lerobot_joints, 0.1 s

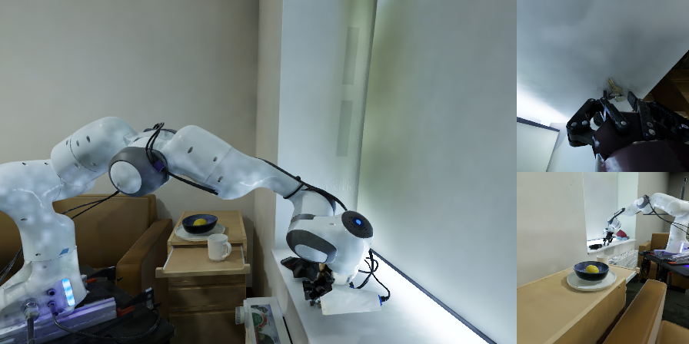R joints -71 64 19 -65 15 118 -114, 471 -560 47, 37 37 -85, -69 73 2, 52. Camera -207 -847 516, 79 60 -13, 61 -79 0
{"j1.pos": -71.1, "j2.pos": 63.9, "j3.pos": 19.2, "j4.pos": -65.2, "j5.pos": 15.2, "j6.pos": 118.3, "j7.pos": -114.1, "grip.pos": 59}

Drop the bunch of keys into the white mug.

{"j1.pos": -70.2, "j2.pos": 64.0, "j3.pos": 18.5, "j4.pos": -65.1, "j5.pos": 14.4, "j6.pos": 120.0, "j7.pos": -113.8, "grip.pos": 13}
